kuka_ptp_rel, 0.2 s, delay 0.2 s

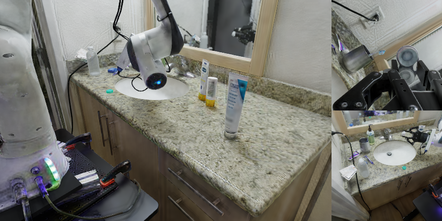R joints -18 14 11 -145 118 94 -42, 550 169 196, 56 81 15, 36 -40 84, 34. Camera -104 -575 375, 65 61 -45, 68 -73 0

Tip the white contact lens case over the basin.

PTP_REL {A1 0.04, A2 -0.36, A3 0.01, A4 -0.20, A5 0.19, A6 0.24, A7 0.06}
GRIP(0.4)
